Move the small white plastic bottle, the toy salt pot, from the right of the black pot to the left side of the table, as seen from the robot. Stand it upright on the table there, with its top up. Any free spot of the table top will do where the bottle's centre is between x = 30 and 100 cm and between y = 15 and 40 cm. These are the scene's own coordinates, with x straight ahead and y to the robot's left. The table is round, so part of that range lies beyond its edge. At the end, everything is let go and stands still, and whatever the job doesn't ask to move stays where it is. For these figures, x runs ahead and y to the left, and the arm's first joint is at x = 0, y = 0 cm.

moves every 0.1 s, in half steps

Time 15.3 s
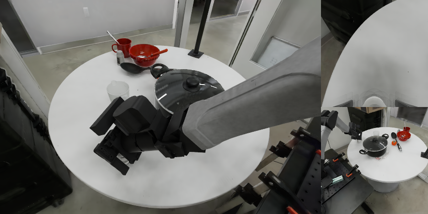C547 R478612303430566528536499593075

R516482496
R531464489
R547446484
R550418481
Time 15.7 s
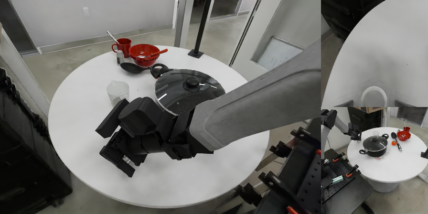C547 R483611301432568527536499593074

R545396484
R539400486
R539416486
R537444486
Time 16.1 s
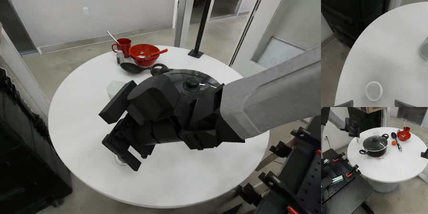C547 R487597300429565528536499593074

R537462486
R529476489
R523482492
R520484494
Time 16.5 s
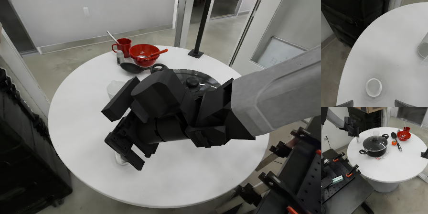C547 R488595299430566528536499593074

R520484494
R520484494
R520484494
R512484497
R506488497
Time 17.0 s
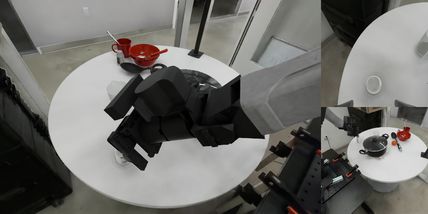C547 R490593298430566528536499593074

R506498499
R506504499
R504506500
hold
